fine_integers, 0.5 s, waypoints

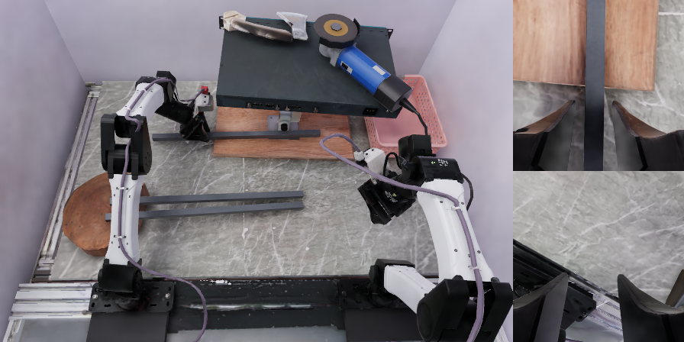R 166 -303 149, 26 20 -95, 59 -81 -1, 49. L 493 149 37, -1 -81 -59, -100 -2 5, 37. Camera -210 21 958, 52 -2 -85, -2 -100 2
16591,-30269,14931,-28502,-9268,-4739,4853,49295,14867,3731,16863,-16005,8052,3700

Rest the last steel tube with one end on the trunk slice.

16587,-30273,14924,-28499,-9264,-4733,4816,48785,14882,3192,16781,-15990,7852,2768
